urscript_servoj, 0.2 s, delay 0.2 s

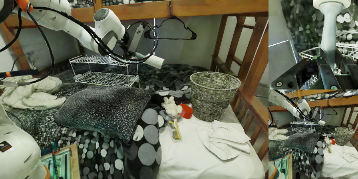R joints 36 -2 1 -125 15 174 -99, 572 409 467, 60 49 -64, -58 -28 -76, 23. Camera 241 -357 669, 33 81 -48, 91 -41 -6
servoj([0.6340, -0.0387, 0.0115, -2.1785, 0.2652, 3.0370, -1.7265])
rq_move(188)

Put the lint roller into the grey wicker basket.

servoj([0.6163, 0.0036, -0.0379, -2.1299, 0.4656, 3.0696, -1.8506])
rq_move(255)
